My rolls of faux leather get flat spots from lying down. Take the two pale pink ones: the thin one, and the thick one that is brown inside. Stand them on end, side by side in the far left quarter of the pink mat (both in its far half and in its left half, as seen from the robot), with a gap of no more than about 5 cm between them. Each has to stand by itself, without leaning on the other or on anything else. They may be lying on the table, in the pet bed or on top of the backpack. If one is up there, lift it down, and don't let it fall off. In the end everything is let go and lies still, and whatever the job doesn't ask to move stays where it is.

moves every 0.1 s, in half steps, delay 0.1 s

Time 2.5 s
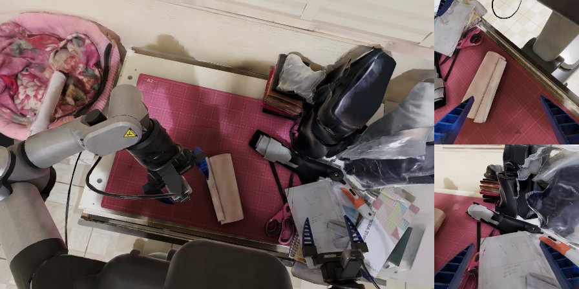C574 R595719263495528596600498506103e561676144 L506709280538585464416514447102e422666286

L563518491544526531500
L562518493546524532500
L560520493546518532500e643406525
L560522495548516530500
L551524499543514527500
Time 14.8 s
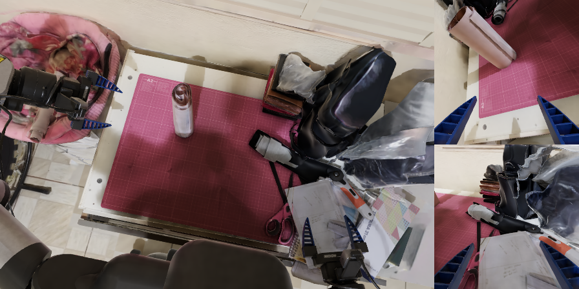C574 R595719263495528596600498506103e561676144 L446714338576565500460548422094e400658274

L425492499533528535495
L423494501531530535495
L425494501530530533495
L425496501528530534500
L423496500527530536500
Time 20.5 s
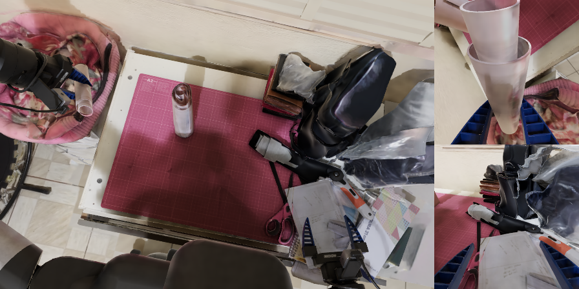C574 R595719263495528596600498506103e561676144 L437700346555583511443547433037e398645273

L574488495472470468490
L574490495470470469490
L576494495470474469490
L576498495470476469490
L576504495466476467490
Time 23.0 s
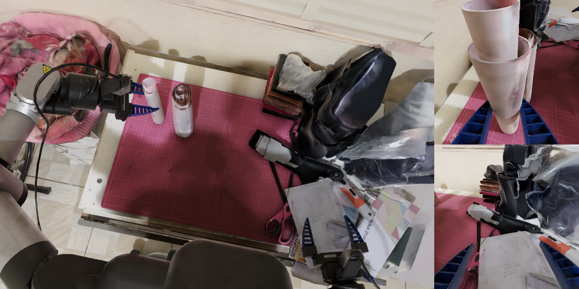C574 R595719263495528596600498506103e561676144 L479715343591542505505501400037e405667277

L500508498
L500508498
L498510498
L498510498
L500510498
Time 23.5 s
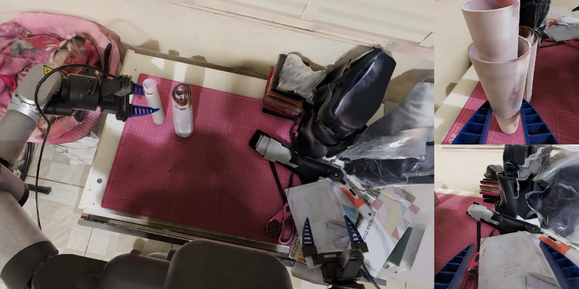C574 R595719263495528596600498506103e561676144 L479716343591542505505501400037e406668277

L500510498
L498510498
L500500500
hold
hold
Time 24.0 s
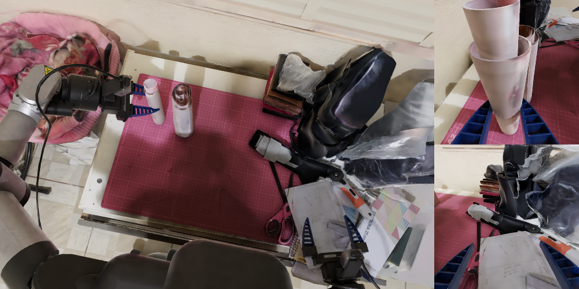C574 R595719263495528596600498506103e561676144 L479716343591542505506500400037e406668278

hold
hold
L500502498500500500531
L500502500500500500531
L500502500500500498526
L498502500500500498507
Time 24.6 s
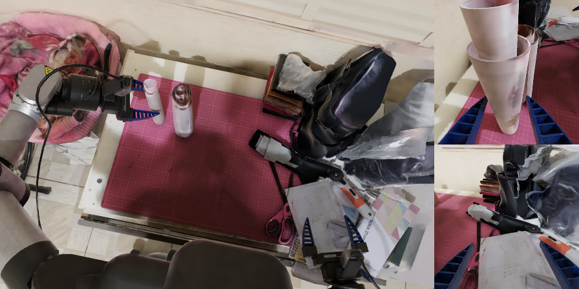C574 R595719263495528596600498506103e561676144 L479716343591542505505501400066e406668278

hold
hold
hold
L486492499
L469484497
L447474497
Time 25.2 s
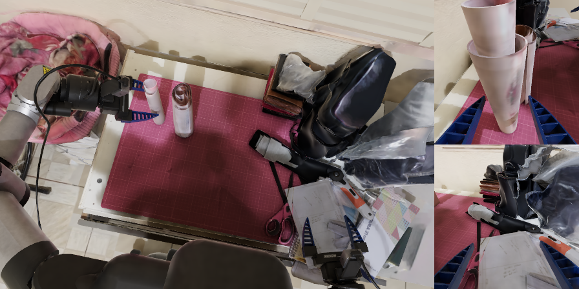C574 R595719263495528596600498506103e561676144 L477715342591541505505500400066e405667276

L432466496
L418450486
L412436475
L432442473
L453456476
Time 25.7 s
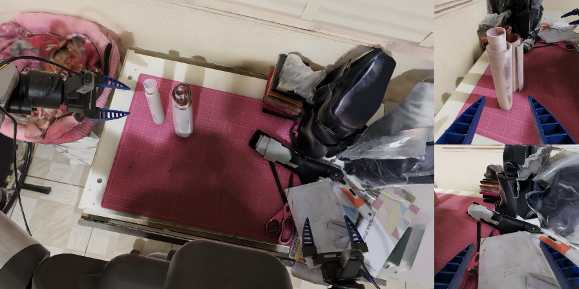C574 R595719263495528596600498506103e561676144 L458702338591541506506500400066e398660272

L479478485
L493494495
hold
hold
hold
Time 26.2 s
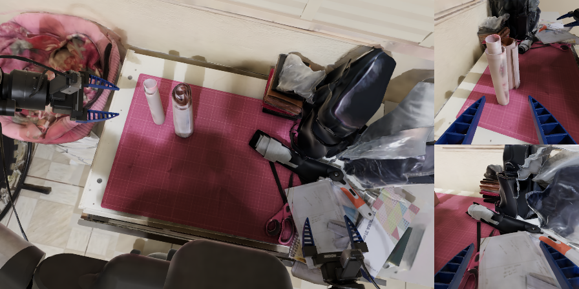C574 R595719263495528596600498506103e561676144 L455700336591541505505500400066e395657269

hold
hold
hold
hold
hold
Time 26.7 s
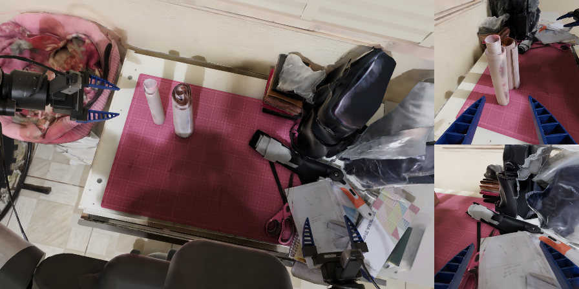C574 R595719263495528596600498506103e561676144 L455699336591541505505500400066e395657269

hold
hold
hold
hold
hold
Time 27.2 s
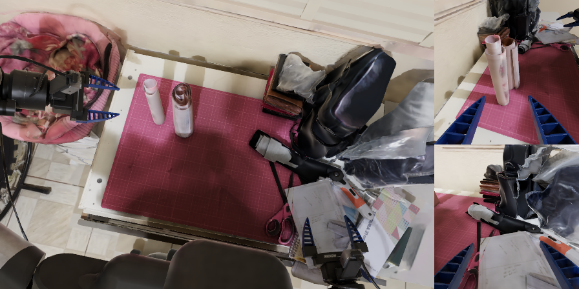C574 R595719263495528596600498506103e561676144 L455699336591541505505500400066e395657269

done
